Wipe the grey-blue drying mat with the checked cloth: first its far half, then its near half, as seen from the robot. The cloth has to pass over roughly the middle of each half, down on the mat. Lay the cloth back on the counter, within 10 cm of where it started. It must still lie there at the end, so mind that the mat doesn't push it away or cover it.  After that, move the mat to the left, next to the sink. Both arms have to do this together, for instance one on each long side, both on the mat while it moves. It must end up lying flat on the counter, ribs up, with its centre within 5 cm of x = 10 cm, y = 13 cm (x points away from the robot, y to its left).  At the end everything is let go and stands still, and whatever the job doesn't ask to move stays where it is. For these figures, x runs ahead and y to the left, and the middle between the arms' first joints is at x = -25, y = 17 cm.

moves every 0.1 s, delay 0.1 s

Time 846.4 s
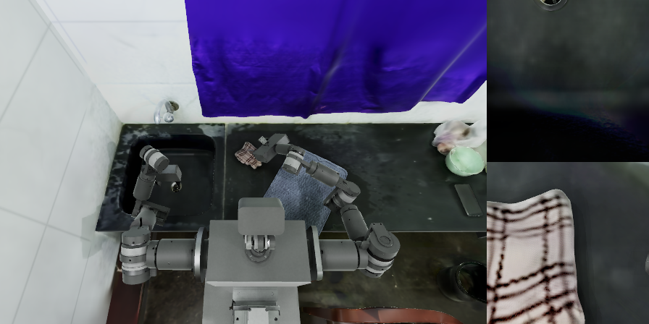C563 R522790422450571551571500570086e613756346 L415803375503600498600497498086e396774334

R499509507e498499500
hold
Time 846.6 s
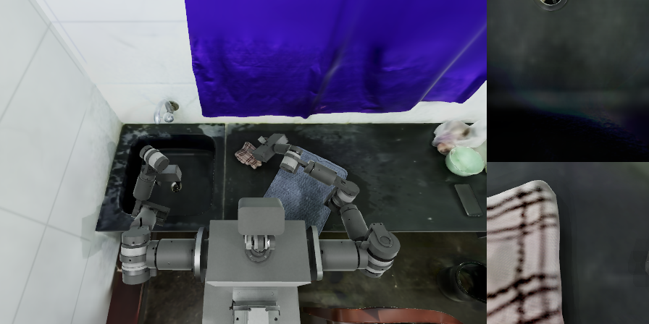C563 R521795425451571551572499570086e612755346 L415803375503600498600497498086e396774334

hold
hold
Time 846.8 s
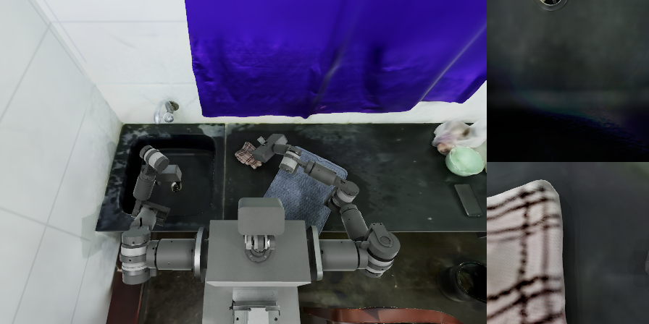C563 R521795425451571551572499570086e612755346 L415803375503600498600497498086e396774334

hold
R500502500500500500479
R500504500500500500479
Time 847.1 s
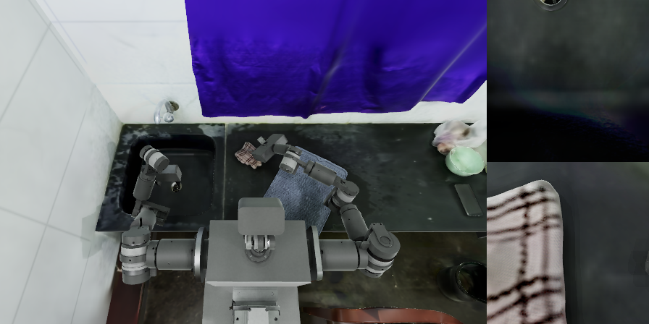C563 R521795425451571551572499570080e612755346 L415803375503600498600497498086e396774334

R500504500500500500492
R500503500
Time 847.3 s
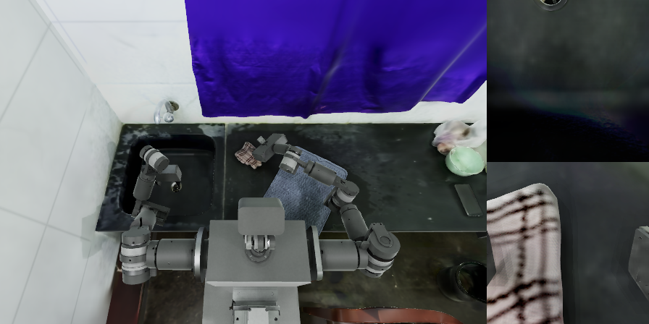C563 R521795425451570552572499570067e612755346 L415803375503600498600497498086e396774334

R500503500
R501503500
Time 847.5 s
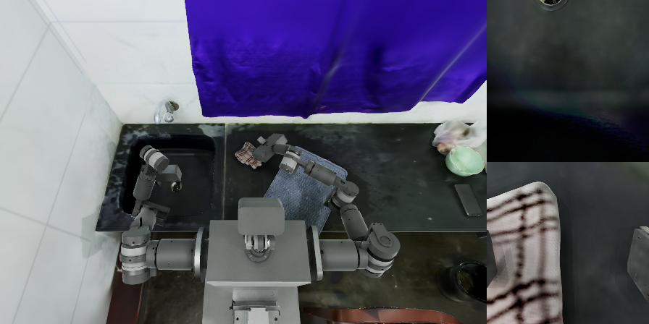C563 R521795426451570552572499570066e612755346 L415803375503600498600497498086e396774334

R500503500
R500503500500500500479
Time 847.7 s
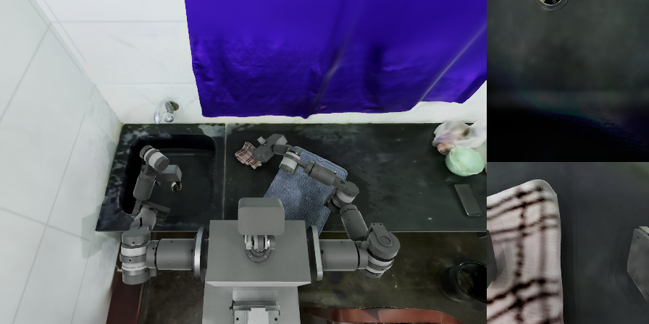C563 R521796425451570552572499570066e612756346 L415803375503600498600497498086e396774334

R500502500500500500479
R500502500500500500492
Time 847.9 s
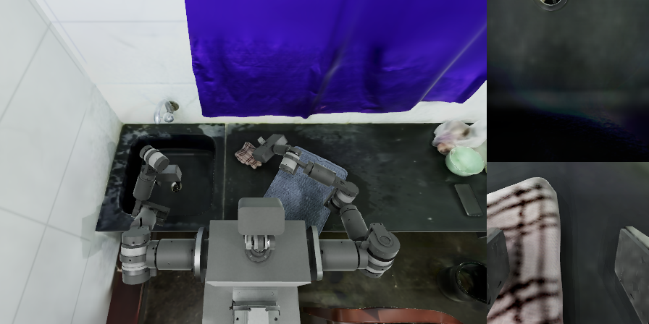C563 R521796425451570552572499570050e612756346 L415803375503600498600497498086e396774334

R500503500
R500503500e503496502
